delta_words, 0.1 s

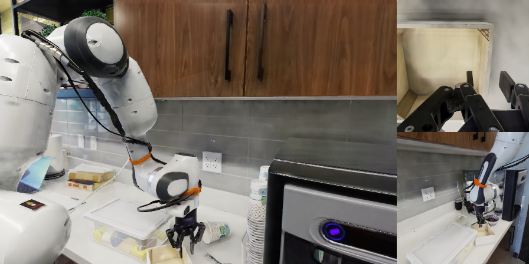R -34 493 647, 0 100 0, 94 0 35, 36. Camera 562, 0 12 99, 100 -2 0

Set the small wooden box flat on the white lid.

R right 2 down 20 away 2 tipaway 0 open 1
